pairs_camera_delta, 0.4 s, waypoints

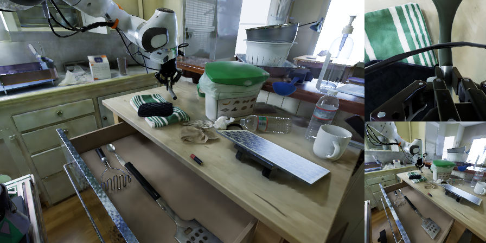R -65 -172 933, -1 69 72, 98 -15 16, 18. Camera 389, 2 -89 -46

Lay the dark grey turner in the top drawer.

position x=+20 y=+76 z=-151 rotation rx=+0.7 ry=-10.6 rz=-2.2 grip=-17
